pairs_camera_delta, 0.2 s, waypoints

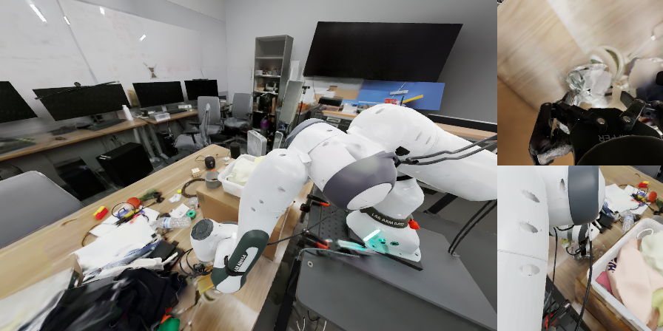R -152 468 626, -4 81 58, -90 23 -38, 100. Camera 789, 2 -82 -58

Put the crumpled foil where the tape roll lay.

position x=+10 y=-68 z=-48 rotation rx=+0.1 ry=+0.0 rz=-1.0 grip=+1
